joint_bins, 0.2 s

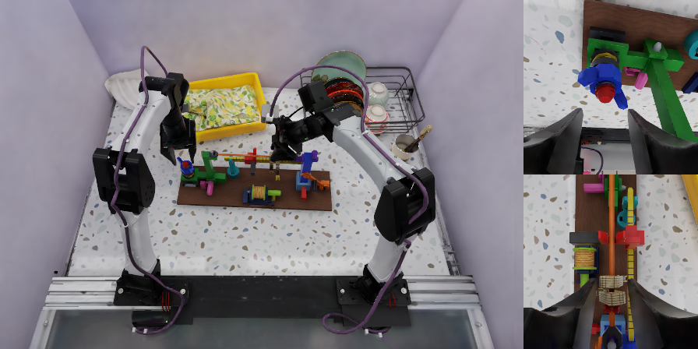R joints 25 104 93 -48 -45 -48, 342 -27 196, 3 80 -60, 100 -4 -2, 32. L joints -9 119 113 -85 0 -17, 354 235 141, -2 -1 -100, 13 -99 1, 47. Camera -159 8 966, 49 -1 -87, 0 -100 1

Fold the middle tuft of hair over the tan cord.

128 126 125 132 127 129 58 128 128 128 128 128 128 139
